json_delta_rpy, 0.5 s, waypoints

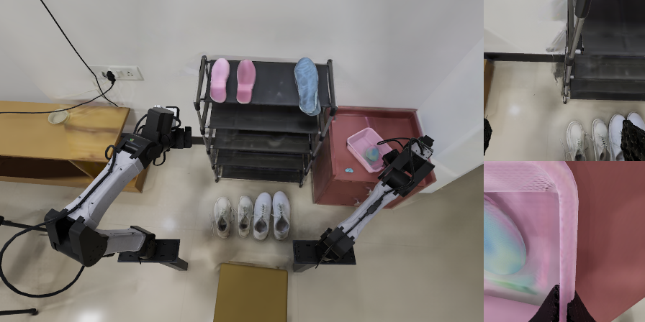R 398 -673 50, 29 5 -96, -83 -49 -27, 6. L 352 201 388, 70 -6 -71, -6 -100 2, 90. Camera -143 -46 1118, 47 3 -88, 1 -100 -2

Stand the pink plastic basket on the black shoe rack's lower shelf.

{"right": {"position": {"x": -21.7, "y": 0.0, "z": 63.5}, "rotation": {"roll": 0.2, "pitch": 0.1, "yaw": -0.1}, "grip": 0.00}, "left": {"position": {"x": -0.1, "y": 0.1, "z": -0.1}, "rotation": {"roll": 0.1, "pitch": 0.1, "yaw": 0.0}}}
